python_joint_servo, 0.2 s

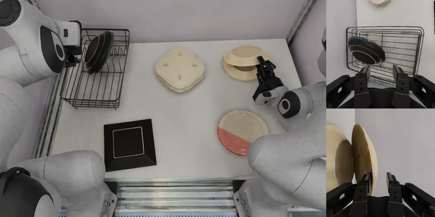R joints -33 30 7 -149 138 92 43, 533 -378 119, 97 25 1, -1 -1 100, 29. L joints 12 -40 -7 -160 -18 144 62, 423 323 336, 44 -7 -89, -90 -1 -45, 42. Camera -154 5 973, 48 3 -87, -1 -100 -4
right.servo_j([-0.575, 0.526, 0.116, -2.600, 2.414, 1.609, 0.758])
right.gripper.move(0.029)
left.servo_j([0.201, -0.700, -0.131, -2.785, -0.321, 2.522, 1.091])
left.gripper.move(0.042)

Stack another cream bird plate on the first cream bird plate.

right.servo_j([-0.565, 0.552, 0.097, -2.589, 2.392, 1.672, 0.730])
right.gripper.move(0.035)
